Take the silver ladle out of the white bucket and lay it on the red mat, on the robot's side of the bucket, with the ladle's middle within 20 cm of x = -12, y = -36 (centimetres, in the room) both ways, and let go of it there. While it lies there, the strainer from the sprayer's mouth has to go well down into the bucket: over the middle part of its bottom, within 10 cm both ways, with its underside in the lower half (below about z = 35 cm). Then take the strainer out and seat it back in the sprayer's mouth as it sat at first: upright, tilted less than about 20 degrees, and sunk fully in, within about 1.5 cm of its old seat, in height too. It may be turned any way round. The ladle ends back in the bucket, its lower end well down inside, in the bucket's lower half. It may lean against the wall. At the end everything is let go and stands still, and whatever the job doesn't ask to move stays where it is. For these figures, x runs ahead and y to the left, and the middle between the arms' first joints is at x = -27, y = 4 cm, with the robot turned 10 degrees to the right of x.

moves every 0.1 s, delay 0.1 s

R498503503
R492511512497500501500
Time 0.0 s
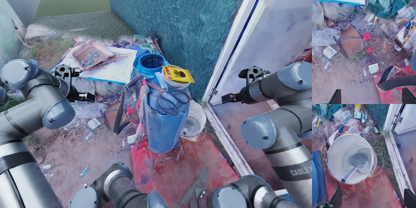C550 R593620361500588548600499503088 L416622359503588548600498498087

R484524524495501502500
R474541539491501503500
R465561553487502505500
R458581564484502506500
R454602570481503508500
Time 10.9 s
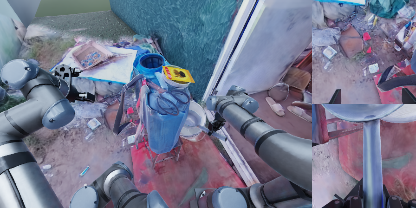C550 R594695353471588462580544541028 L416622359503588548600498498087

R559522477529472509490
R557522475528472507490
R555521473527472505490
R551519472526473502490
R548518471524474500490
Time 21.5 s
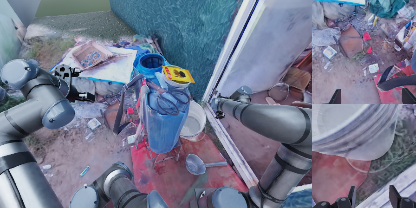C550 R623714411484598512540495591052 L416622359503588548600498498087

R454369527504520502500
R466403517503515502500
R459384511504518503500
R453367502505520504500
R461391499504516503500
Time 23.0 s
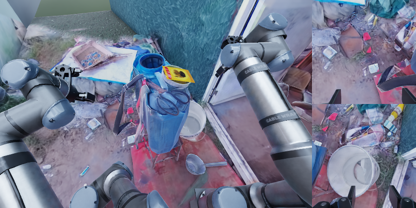C550 R589610405484593532583495556052 L416622359503588548600498498087

R491466480501505503500
R495480488501503502500
R497490494
R498495497
R499497499
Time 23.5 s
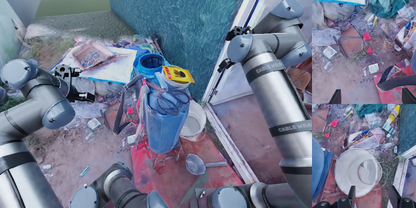C550 R587602400484592534586496552052 L416622359503588548600498498087

R499498500
hold
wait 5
R496500501
R483496504499501500500
R464490507497502500500
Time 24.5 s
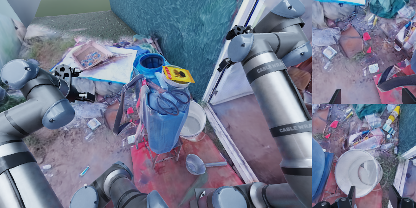C550 R586601400483592535586496552052 L416622359503588548600498498087

R440482510496504500500
R416475511495505500500
R394469508495506500500
R376465502495507500500
R401473499496506500500
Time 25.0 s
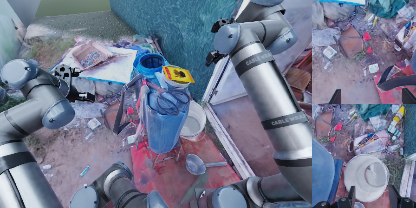C550 R563594404484594531588499548052 L416622359503588548600498498087

R392471492497506499500
R386471483498507499500
R375469474498507499500
R400475477499506499500
R400476470499506500500
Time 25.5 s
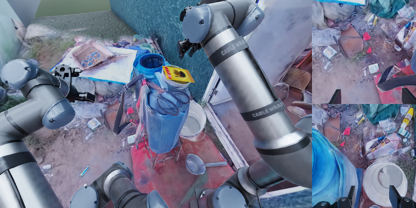C550 R532586402487595529591500542052 L416622359503588548600498498087

R405477465500506500500
R409478461500505500500
R418481462501505500500
R437486469501504500500
R459491479
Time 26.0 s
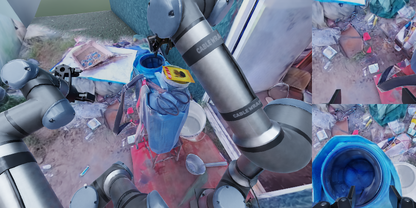C550 R501578392488595530593500537052 L416622359503588548600498498087

R476495487
R488498494
R495499497
R498500499
hold
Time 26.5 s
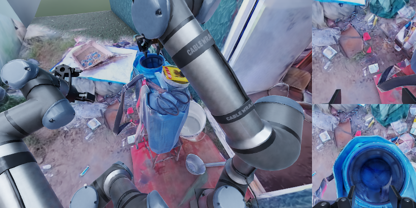C550 R495577389489595530594500535052 L416622359503588548600498498087

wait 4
R500505504498500499500
R500510507496500499500
R500515510494500498500
R500518511492500497500
R500519512492500497500
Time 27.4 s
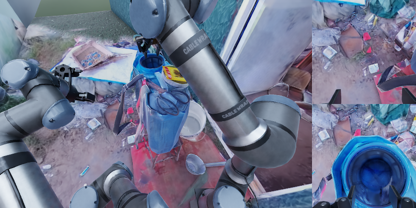C550 R495580391490596527594500535052 L416622359503588548600498498087

R500520512491500497500
R500520513491501497500
R500516510493501498500
R500517507493501498500
R500518505494500498500
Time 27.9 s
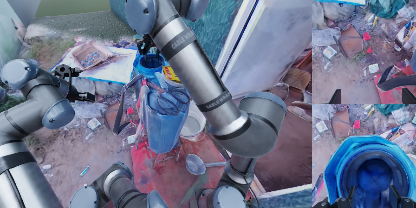C550 R495585394493598520594500534052 L416622359503588548600498498087

R500521503493500497500
R500523503493500497500
R501524502493500497500
R501524502492500497500
R501524502492500497500
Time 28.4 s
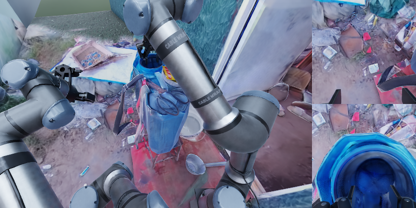C550 R496592395496599512594500534052 L416622359503588548600498498087

R501521501493500497500
R500516501495500498500
R500513501496500499500
R500509501
R500508501
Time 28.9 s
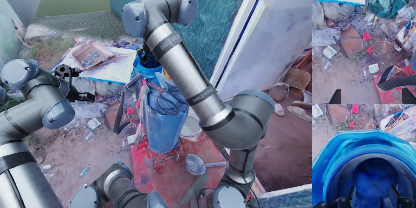C550 R496597396498600506594500534052 L416622359503588548600498498087

R500506500498500499536
R500504500499500500536
R500502500499500500536
R500501500499500500536
R500500500500500500522
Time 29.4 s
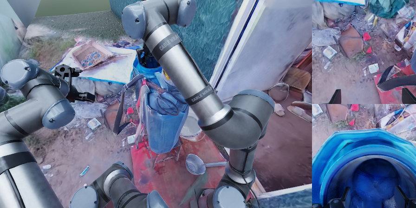C550 R496598396498600505594500534066 L416622359503588548600498498087

R500500500500500500521
R500500500500500500522
R500500500500500500521
R500500500500500500522
R500500500500500500521
R500500500500500500522
R500494499502500501521
R500488499503500501521
R499482499505500502521
R499477498507500503521
R500479499506500503521
R500478498506500503521
R500478498507500503522
